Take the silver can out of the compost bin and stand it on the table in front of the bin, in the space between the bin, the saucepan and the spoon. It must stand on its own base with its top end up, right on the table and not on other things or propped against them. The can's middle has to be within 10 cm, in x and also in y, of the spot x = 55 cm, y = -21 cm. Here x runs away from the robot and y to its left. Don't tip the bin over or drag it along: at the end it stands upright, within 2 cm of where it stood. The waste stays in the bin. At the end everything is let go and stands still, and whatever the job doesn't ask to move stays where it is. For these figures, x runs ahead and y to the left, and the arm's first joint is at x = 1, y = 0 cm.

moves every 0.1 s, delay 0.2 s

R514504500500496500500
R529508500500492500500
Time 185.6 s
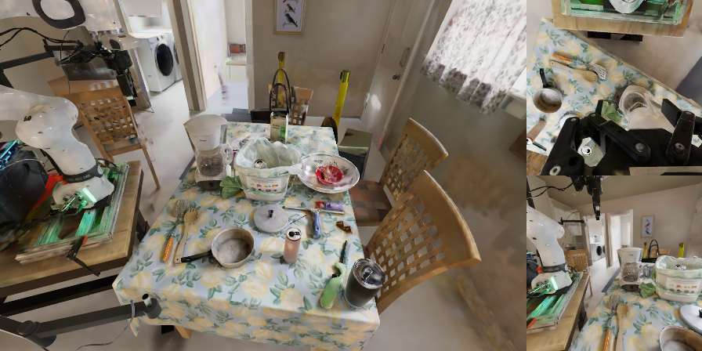C538 R385573445502600504461497592087e269517410

R542512500499489500500
R538511499499490501500
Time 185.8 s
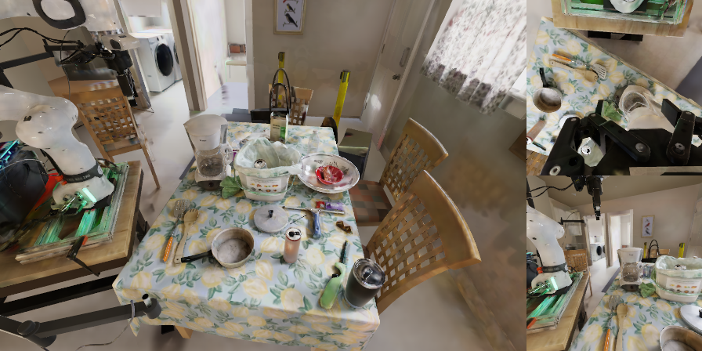C538 R386573445502600504460497592087e270516410

R541511498499489501500
R545510498499488501500
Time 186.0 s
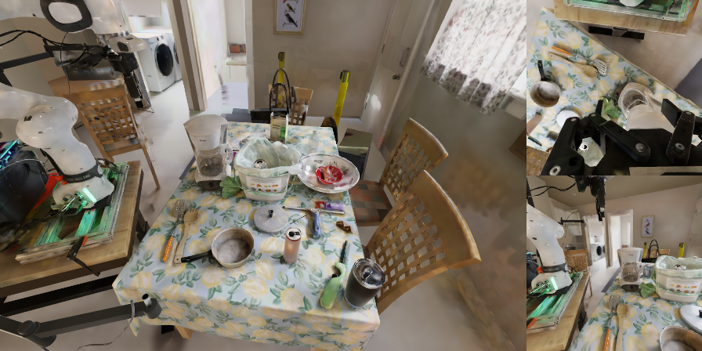C538 R391575445502600504456497590087e274514410

R549510498498487500500
R540507498498490500500
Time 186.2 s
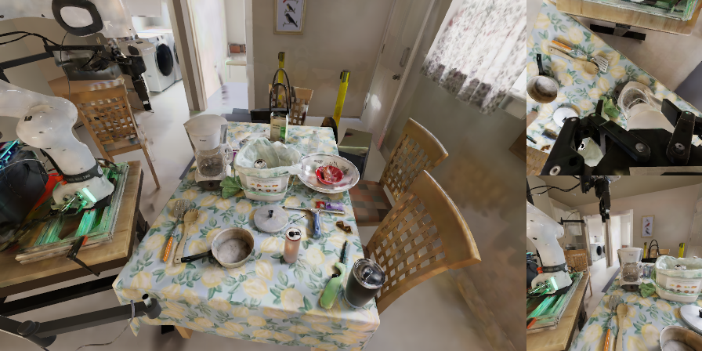C538 R396577446502600504452497588087e279510411

R542508498498489501500
R545509498498488500500
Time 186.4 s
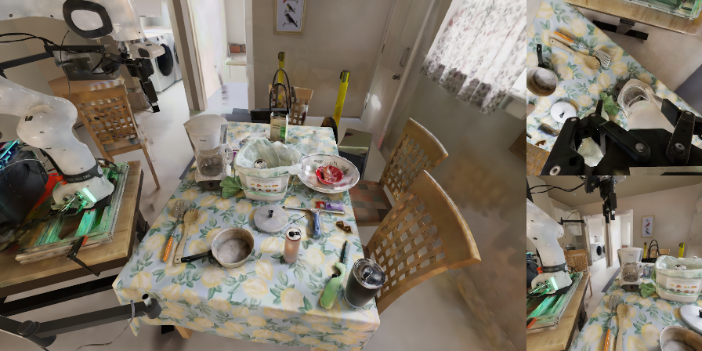C538 R402579446502600504447497585087e285507412

R550510498499486500500
R541508497499489500500
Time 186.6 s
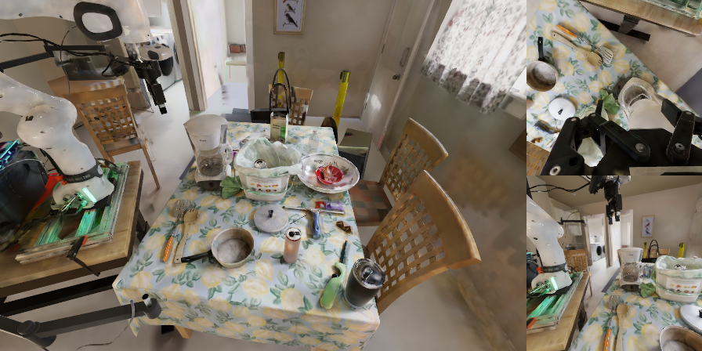C538 R407581446501600504444497582087e291505413

R542509497498489500500
R545510498498488500500
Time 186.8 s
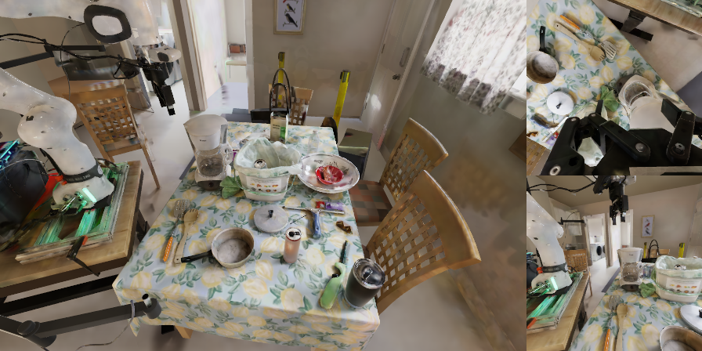C538 R414582446501600504439497579087e297503414

R550510498498487500500
R541509498498489500500
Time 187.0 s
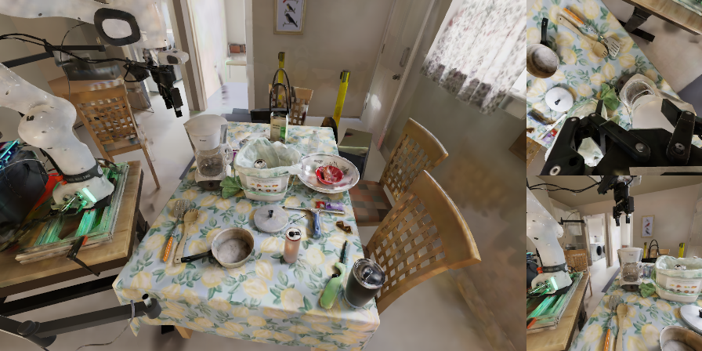C538 R417584446500600504436497577087e301501415

R543510498498489500500
R546511498499488500500
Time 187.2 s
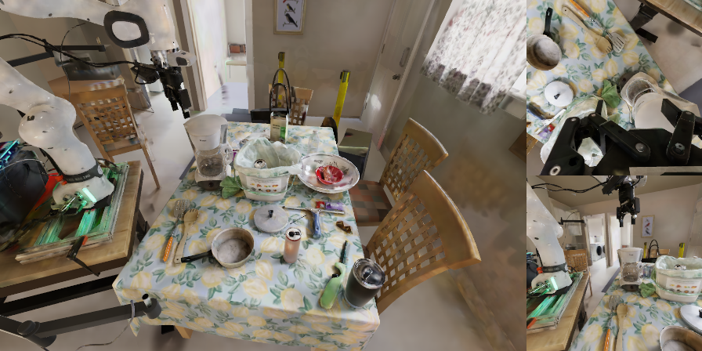C538 R425585446500600504431498572087e309500417

R550512499499487500500
R541510499499489500500
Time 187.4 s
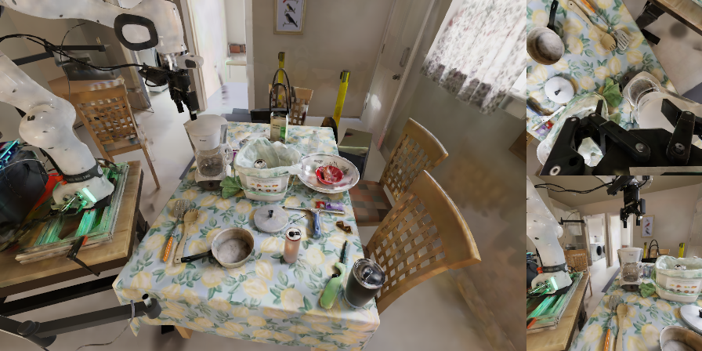C538 R430587446500600503427498569087e314499419

R543511501500489500500
R545512502500488500500
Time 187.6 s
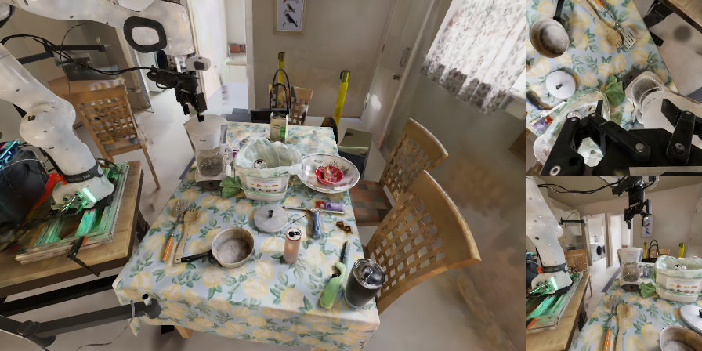C538 R435588445500600502424499565087e319499421

R549513502501487500500
R541511502501490500500
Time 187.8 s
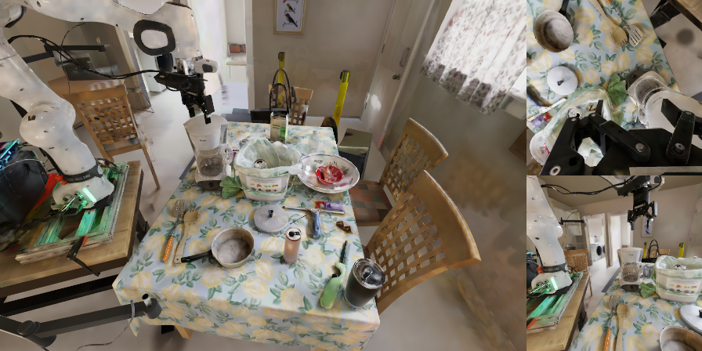C538 R442591445500600501420499560087e326499423

R543513501500490500500
R545515501500489500500
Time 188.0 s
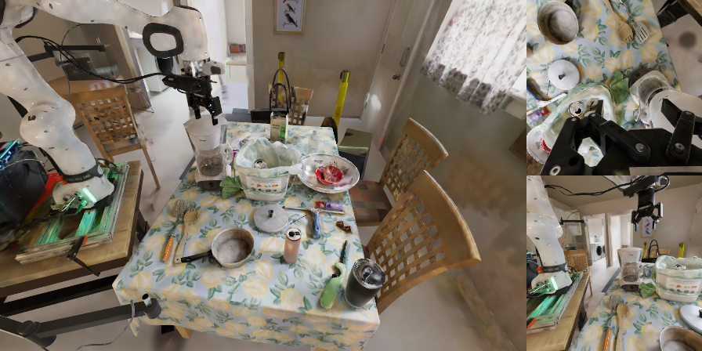C538 R447593445500600501417499556087e332500426

R549516502500487500500
R541513501500489500500
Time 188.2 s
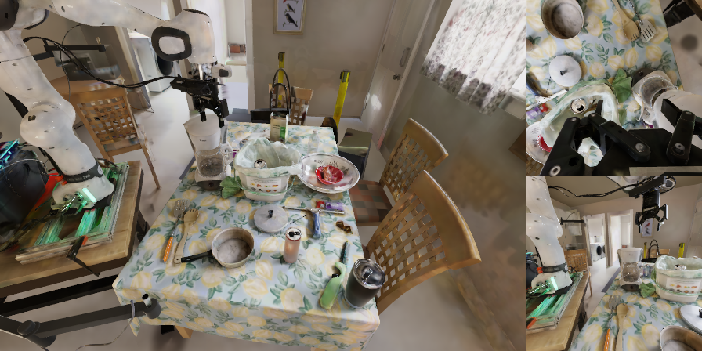C538 R453595445500600501415499552087e337501428

R543515500500489500500
R545516500500489499500
